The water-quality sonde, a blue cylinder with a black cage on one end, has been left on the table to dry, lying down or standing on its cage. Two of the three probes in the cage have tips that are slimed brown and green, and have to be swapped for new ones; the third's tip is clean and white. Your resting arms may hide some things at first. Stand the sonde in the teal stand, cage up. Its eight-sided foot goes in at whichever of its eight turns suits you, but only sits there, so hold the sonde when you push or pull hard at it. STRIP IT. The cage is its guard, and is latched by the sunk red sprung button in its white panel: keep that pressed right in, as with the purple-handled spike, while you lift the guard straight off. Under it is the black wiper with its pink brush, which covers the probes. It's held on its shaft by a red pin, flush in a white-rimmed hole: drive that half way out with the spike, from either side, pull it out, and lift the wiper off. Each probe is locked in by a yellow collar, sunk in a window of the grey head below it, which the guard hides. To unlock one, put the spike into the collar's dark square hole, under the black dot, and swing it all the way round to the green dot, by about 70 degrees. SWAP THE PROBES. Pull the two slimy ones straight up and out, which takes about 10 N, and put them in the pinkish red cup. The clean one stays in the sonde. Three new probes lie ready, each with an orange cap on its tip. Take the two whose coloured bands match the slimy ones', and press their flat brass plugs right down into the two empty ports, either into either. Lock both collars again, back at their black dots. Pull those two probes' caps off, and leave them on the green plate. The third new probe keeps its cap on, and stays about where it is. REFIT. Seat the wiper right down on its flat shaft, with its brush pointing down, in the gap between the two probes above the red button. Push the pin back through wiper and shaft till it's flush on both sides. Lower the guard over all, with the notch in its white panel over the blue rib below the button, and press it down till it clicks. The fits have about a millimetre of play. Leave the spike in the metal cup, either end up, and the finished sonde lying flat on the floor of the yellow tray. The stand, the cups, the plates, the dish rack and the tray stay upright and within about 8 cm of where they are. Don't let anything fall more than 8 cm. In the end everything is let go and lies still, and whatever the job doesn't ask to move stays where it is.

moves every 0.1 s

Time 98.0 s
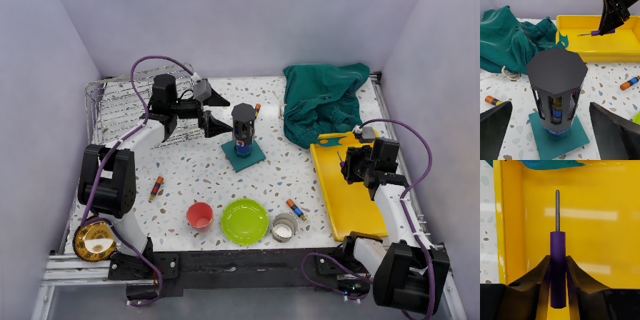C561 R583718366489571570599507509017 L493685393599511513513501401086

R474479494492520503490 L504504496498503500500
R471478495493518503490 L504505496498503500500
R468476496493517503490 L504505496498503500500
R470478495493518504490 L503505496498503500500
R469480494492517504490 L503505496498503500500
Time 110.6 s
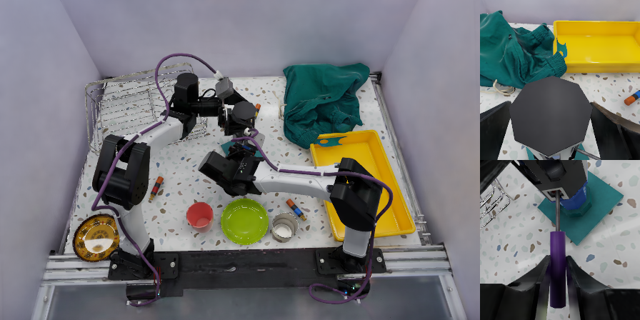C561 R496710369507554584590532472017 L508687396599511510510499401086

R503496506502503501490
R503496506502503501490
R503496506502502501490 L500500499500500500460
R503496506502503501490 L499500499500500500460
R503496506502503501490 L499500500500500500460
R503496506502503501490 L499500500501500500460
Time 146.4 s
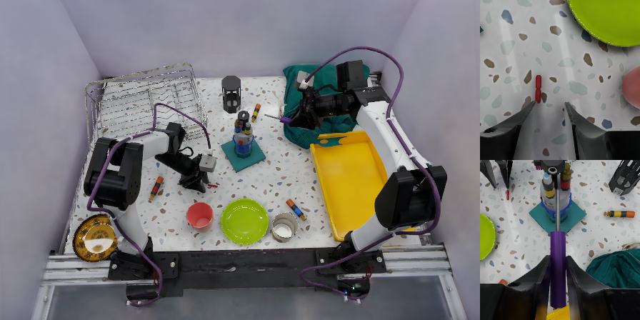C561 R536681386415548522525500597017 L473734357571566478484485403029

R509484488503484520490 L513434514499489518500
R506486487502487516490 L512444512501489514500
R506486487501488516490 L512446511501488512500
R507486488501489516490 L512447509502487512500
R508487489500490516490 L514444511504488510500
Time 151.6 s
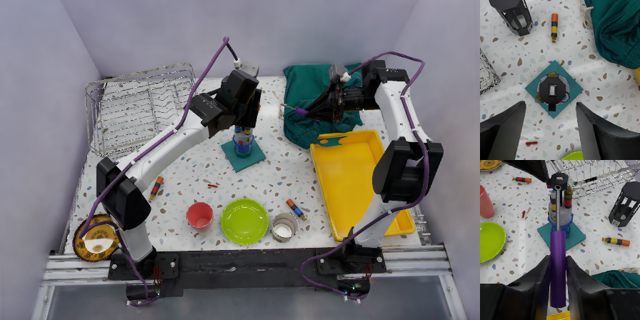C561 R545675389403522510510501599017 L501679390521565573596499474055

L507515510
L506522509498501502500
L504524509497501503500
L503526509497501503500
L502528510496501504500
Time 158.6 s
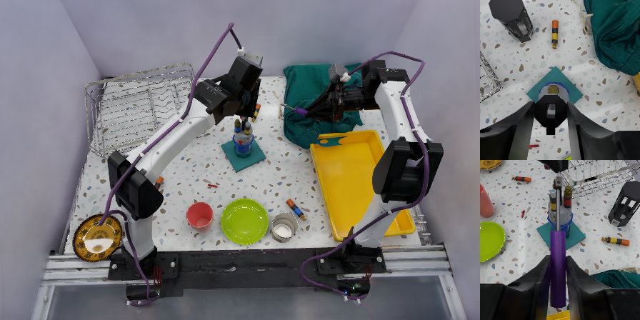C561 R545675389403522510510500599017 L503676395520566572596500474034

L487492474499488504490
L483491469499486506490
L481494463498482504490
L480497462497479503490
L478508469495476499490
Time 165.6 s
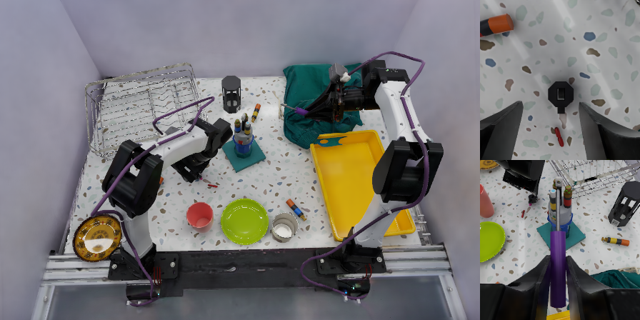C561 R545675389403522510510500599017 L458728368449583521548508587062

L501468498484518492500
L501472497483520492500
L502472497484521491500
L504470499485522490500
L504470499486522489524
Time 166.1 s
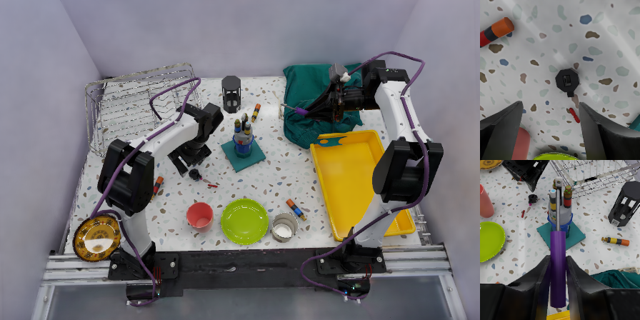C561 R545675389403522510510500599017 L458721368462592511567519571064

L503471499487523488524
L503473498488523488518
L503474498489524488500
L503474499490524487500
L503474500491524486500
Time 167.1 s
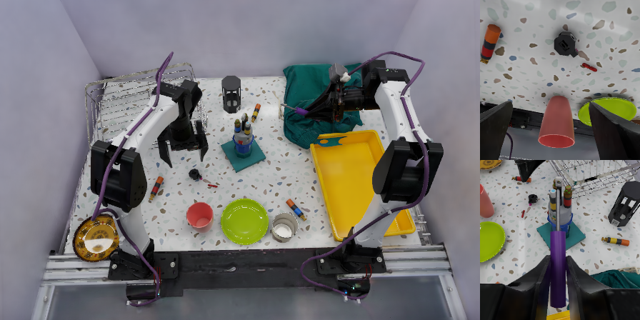C561 R545675389403522510510500599017 L458710367494600499597506525085

L506479503499525484500
L507480504500525483500
L508480505502525483500
L509482506503525483500
L509482506504525482500
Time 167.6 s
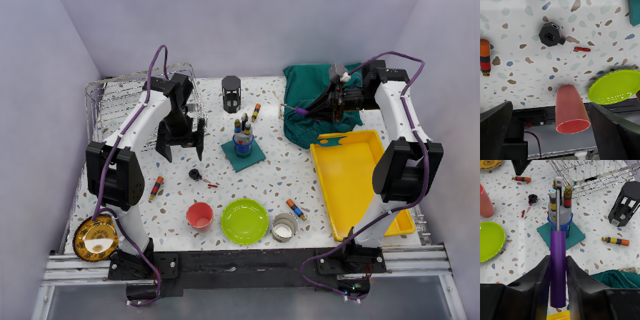C561 R545675389403522510510500599017 L458706367511599496599489499085

L510482507506525482500
L510482507507525482500
L511483507507525482500
L512481507508524481500
L514481509508524481500
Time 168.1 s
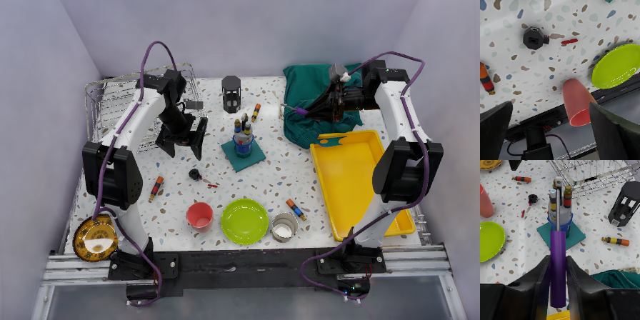C561 R545675389403522510510500599017 L460703368527596495592472472085

L515482509507524481500
L518484511508525481500
L519485512508525481500
L520486513509524481500
L521486514510523480500
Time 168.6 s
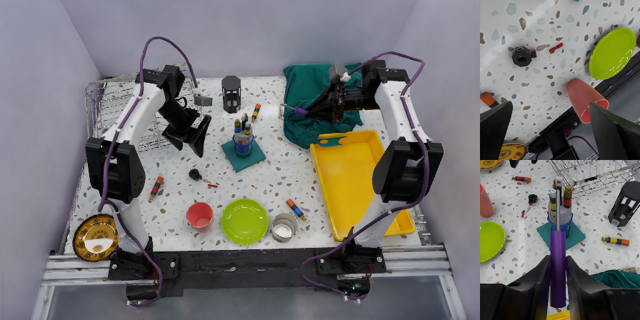C561 R545675389403522510510500599017 L463702372540591491577461450085

L522488514511523479500
L523489514511522479500
L524489516512522478500
L525489517513521478500
L525489518514521478500
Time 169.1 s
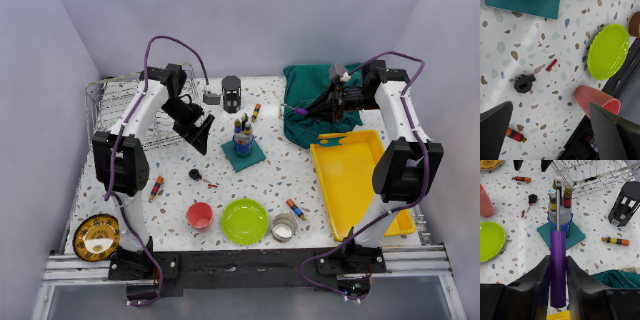C561 R545675389403522510510500599017 L469703376555582486552453428085

L526489517514520477500
L526488519516520477500
L527488519516519476500
L527487520518519476500
L527487520518518475500
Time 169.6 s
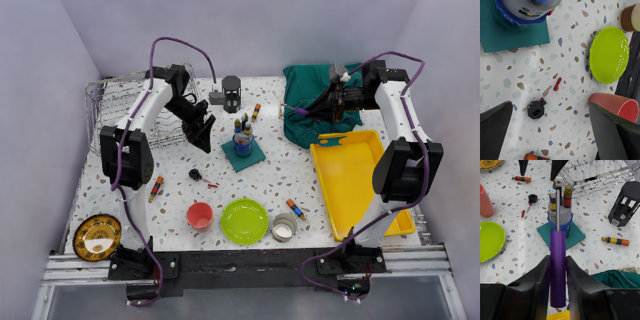C561 R545675389403522510510500599017 L475705381567572482526455415085

L527486520519517475500
L527486521519517474500
L527485522520516474500
L527485522521515473500
L527485521521514473500
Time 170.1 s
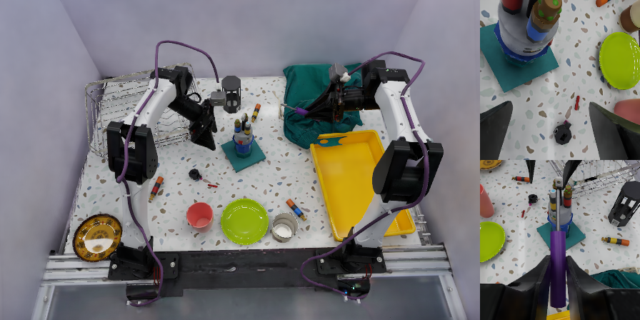C561 R545675389403522510510500599017 L482707386578560480500467406085

L526483520521513474500
L522482517517509478500
L520482516516508480500
L519481515516507481500
L518481515515506481500
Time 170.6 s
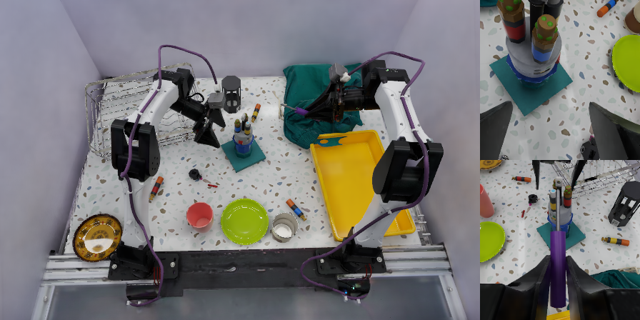C561 R545675389403522510510500599017 L486708390584549479485483403085

L516482514513505483500
L515484512511504485500
L514486511509504486500
L514487512509503487500
L513487511508503488500
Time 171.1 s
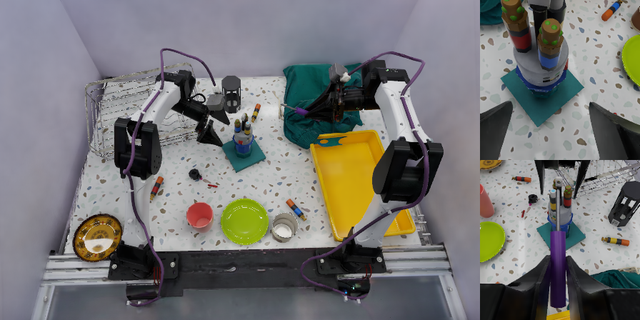C561 R545675389403522510510500599017 L489709393587543478480492402085

L511485509507502489500
L510482507506501490500
L509481506505501491500
L508481506505501492500
L508481505504500493500
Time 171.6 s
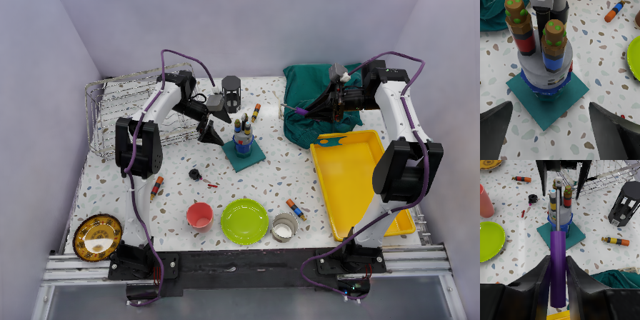C561 R545675389403522510510500599017 L490709394589541479478496402085

L507483504503500494500
L505488501501500496500
L503491501
L502494500
L501497499
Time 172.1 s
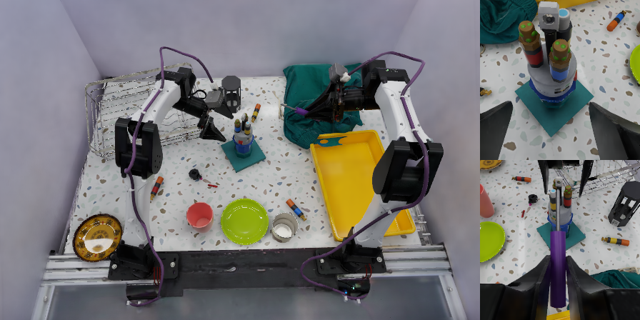C561 R545675389403522510510500599017 L491705395591536480478500402085

L500499498
L500500498
L500500498
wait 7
L509500501501499500500
L519501504502498500500
L518501504503498500500
L523499502504499499500
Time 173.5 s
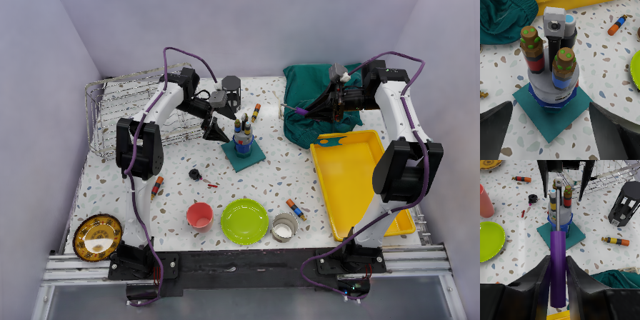C561 R545675389403522510510500599017 L495706395591536480480497402085

L521498500504499499500
L519498500503499500500
L517499499503500500500
L514499499503500500500
L511501497503500501500
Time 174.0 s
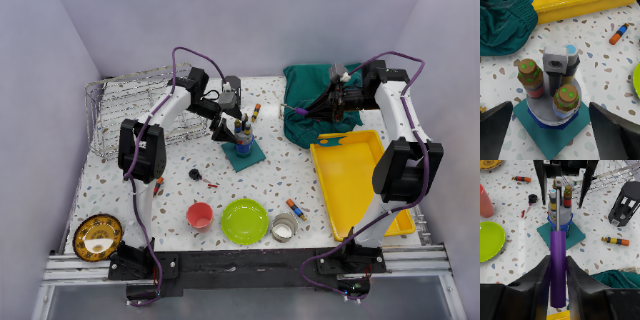C561 R545675389403522510510500599017 L501706394591536480479497402085

L508501496
L508500497504501501500
L509500497504501501500
L508501498504501501500
L505501499504500501500
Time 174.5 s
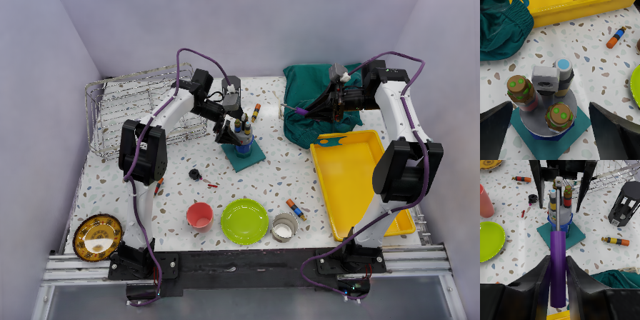C561 R545675389403522510510500599017 L504706392591535478478496402085

L503501500504500501500
L501500502504500501500
L501500503504500501500
L501500503504500501500
L501500503504500501500
L501500502504500500500
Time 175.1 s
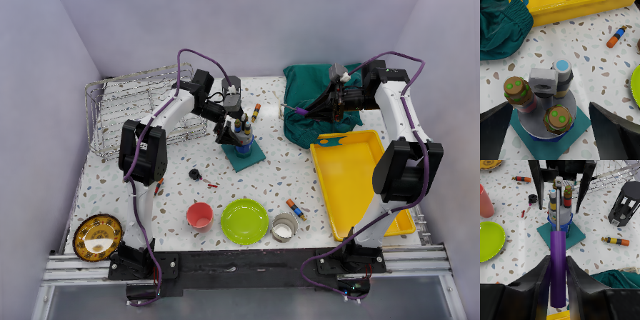C561 R545675389403522510510500599017 L504707392591536479479496402085

L501499502503500500500
L501499500
hold
hold
L500502499
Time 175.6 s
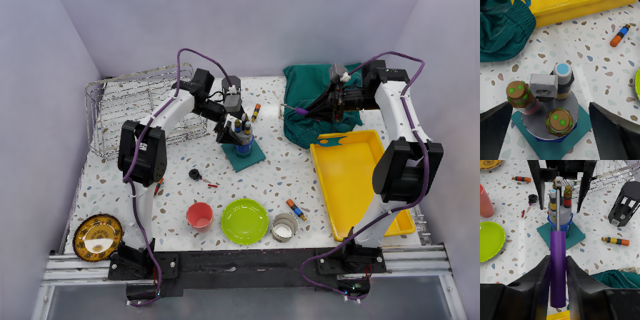C561 R545675389403522510510500599017 L504706392591537480479499402085

hold
hold
hold
L500501499499500500460
L500501499499500500460
L500501500499500500460
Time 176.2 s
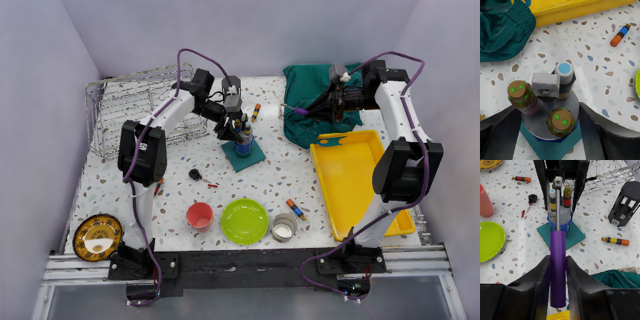C561 R545675389403522510510500599017 L504706392591537480479500402060

L500501499499500500460
L500501499499500500460
L500501499499500500460
L502488498500501496490
L505476496501502492490
L504469495500502493490
L503463494499502494490
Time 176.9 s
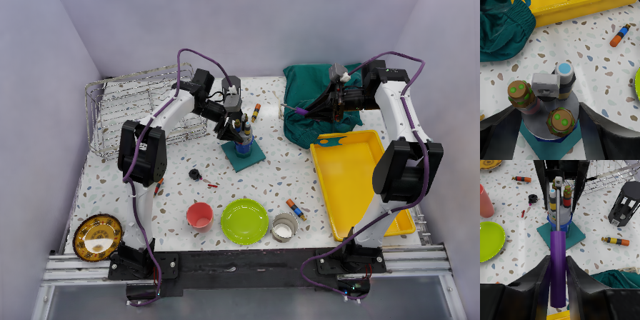C561 R545675389403522510510500599017 L504706392591537480479499402060

L504454496501502494490
L505445499503502493490
L505451499503502493490
L504461498503502493490
L504469498503502493490
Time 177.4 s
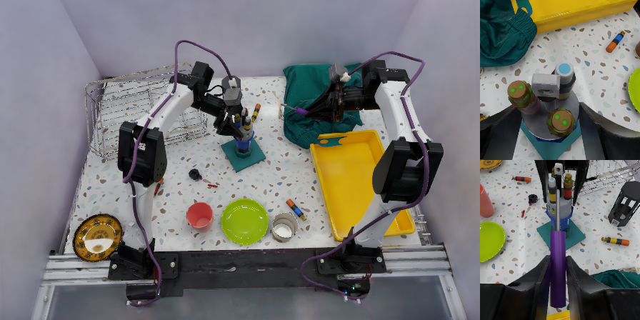C561 R545675389403522510510500599017 L504700392591537480479499402060

L505471498503502493490
L505471498503502493490
L505471498503502493490
L505473499503502493490
L505476499504502493490
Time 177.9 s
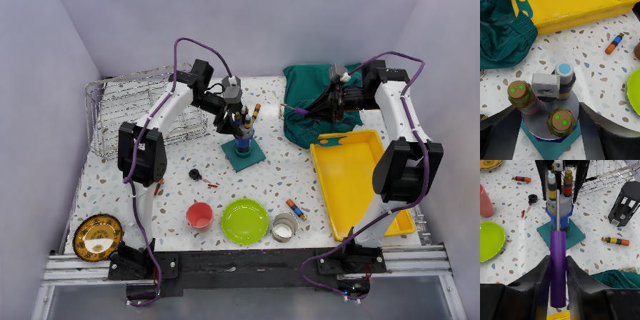C561 R545675389403522510510500599017 L505697392591537480479499402060

L504481498503502493490
L503486498502501494490
L502492500502501496490
L502499501
L501506502
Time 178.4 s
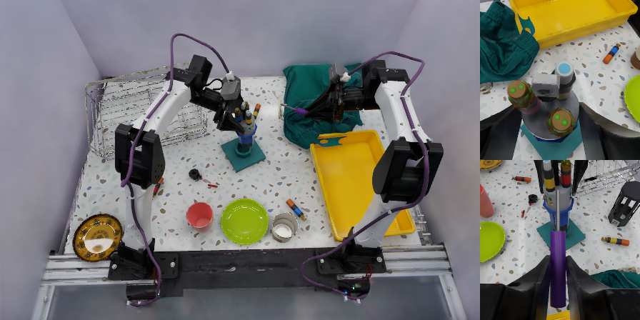C561 R545675389403522510510500599017 L506691391593532479477503403060

L500508503
L500508502
L499508501
L499508500
L499508500
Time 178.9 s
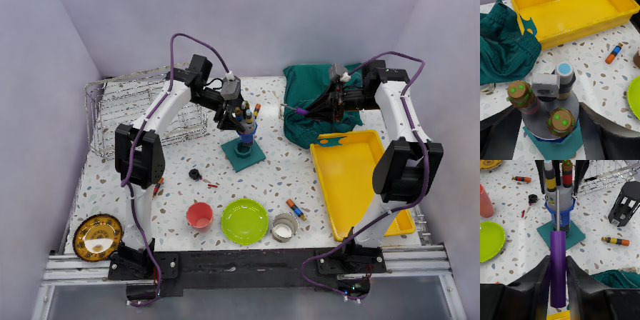C561 R545675389403522510510500599017 L506691392593531480477505403060

L499508500
L499506501
L499506501
L500505501
L499505501
L499505501
L499505501
R503500497 L500500508498491502490
R505499494 L501494516498483503490
R508498493 L500487519499476504490
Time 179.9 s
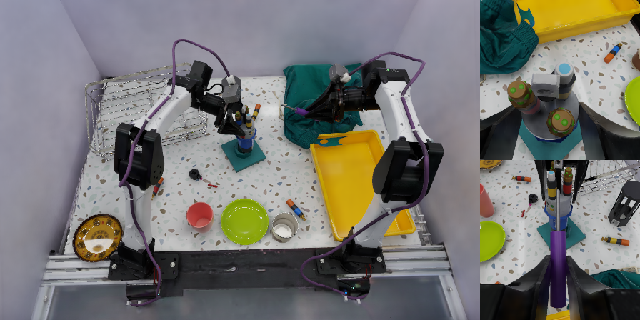C561 R546675388403522510510500599017 L505697391593533483483495402060

R510497493500499500490 L500466524504472504490
R512496496 L501454524509470502490
R513498499 L500456522509468501490
R511502501 L499466519508467500490
R510503501499500500490 L498474520507466499490
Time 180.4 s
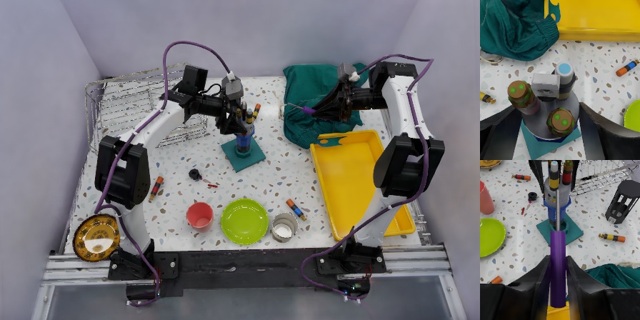C561 R550673388403522510510499599017 L505692392592538506509493401060

R506502500 L497477523508465499490
R503502500 L496476525510464499490
R502502500 L495472527511462498490
R502503501 L494469528513462498490
R502503501 L492466529513461497490
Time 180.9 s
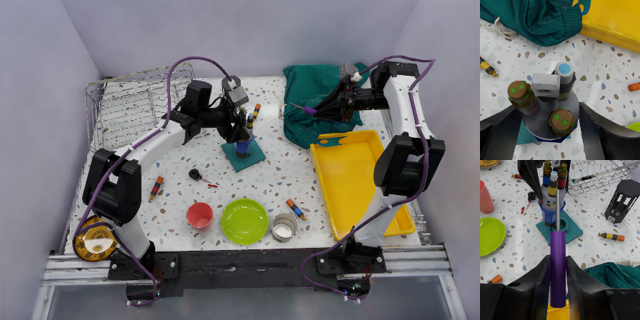C561 R551673388403522511511498599017 L504697390584545531539490409060

R502503501 L491464530514461496490
R502503501 L489464530515460496490
R501502499 L488463530515460496490
R500501498 L488462530515459495490
R500500497 L486462530516459495490
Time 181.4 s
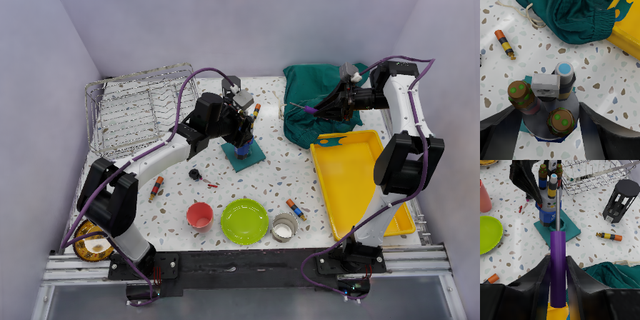C561 R551674389403522511510497599017 L504699390565549558568495427060

R500500497 L485463529516458495490
R500500497497500500490 L483464527515458495490
R500500496497500501490 L481465526515457495490
R500500497497500501490 L480467525514457495490
R500500496497500501490 L479468524514457495490
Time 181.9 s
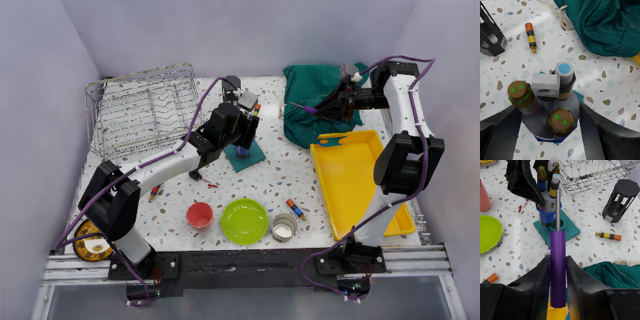C561 R552674389403522511511497599017 L504698391542549576588500452060

R499500496497500501490 L479470523514457495490
R499500496497499501490 L480471523513457496490
R499500496497499501490 L481473522513456497490
R499500496497499501490 L480475521513456497490
R499500496497499501490 L478476518513456498490
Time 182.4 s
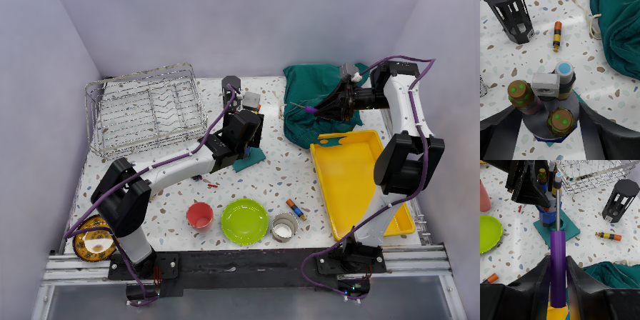C561 R552674389403522511511497599017 L503698391517547586598503479060

R499500496497499501490 L476478514512457499490
R499500496497499501490 L474480512512457500490
R499500496497499501490 L472482509512457502490
R499500496497499501490 L470484506512457503490
R499500496497499501490 L468485503512458506490
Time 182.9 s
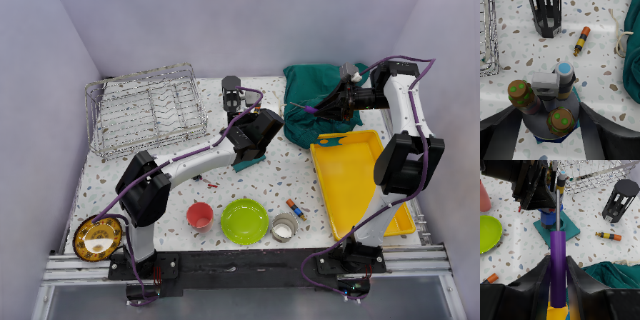C561 R552674389403522511511497599017 L503699392484548586599503517060

R499500496497499501490 L466486500512459508490
R499500496497499501490 L471485503512466508490
R499500497497499501490 L476484505513473508490
R499499497 L480484507514481508490
R499499497 L483483509514485508490
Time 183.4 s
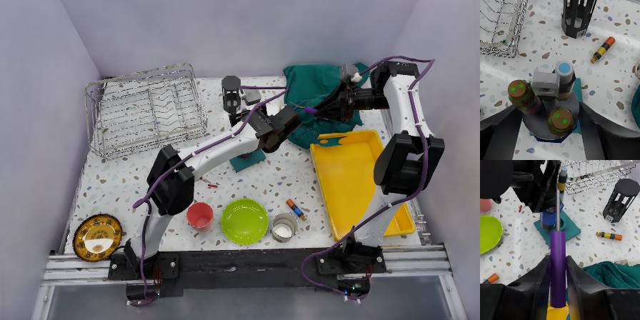C561 R552674389403522511511497599017 L501699392462550578590502543060

R500499497 L487483510514488508490
R500499497 L490483512514489508490
R500499497 L493482513514490507490
R499499497 L493482513515491507490
R500499497 L492482512515492507490
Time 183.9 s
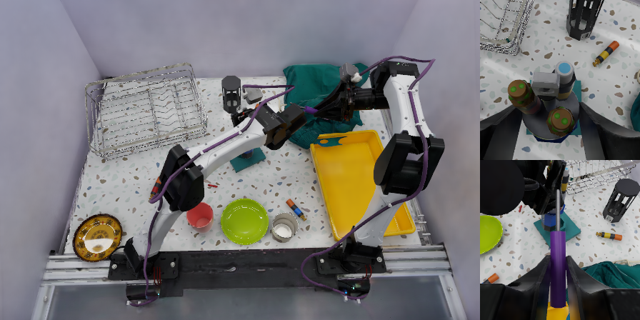C561 R552674389403522511511497599017 L502699393456550575587502549060

R500499497 L491482511515494507490
R500499497 L491482511515495507490
R499499497 L491482511515495508490
R499499497 L491482511515495508490
R500499497 L491482512515495508490
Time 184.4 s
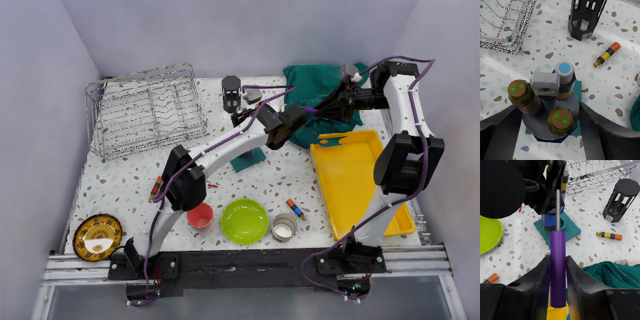C561 R552674389403522511511497599017 L502699393455550574586501551060

R500499497 L491482512514496508490
R500499497 L491482512513497507490
R499499497 L490483511512497507490
R499499497 L490483510511497507490
R500499497 L490483509510497507490
